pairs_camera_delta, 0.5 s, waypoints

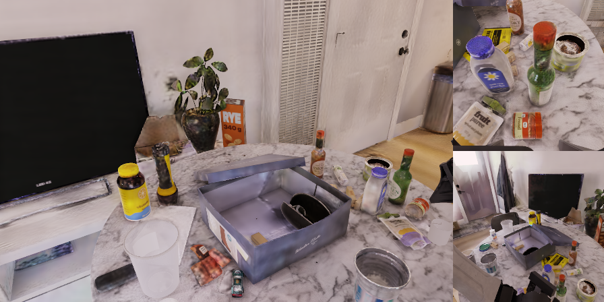R 578 120 827, -50 27 82, 78 -27 57, 70. Camera 586, -4 -89 -45

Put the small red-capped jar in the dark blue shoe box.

position x=-25 y=+32 z=+48 rotation rx=-5.2 ry=-0.5 rz=-1.8 grip=+1
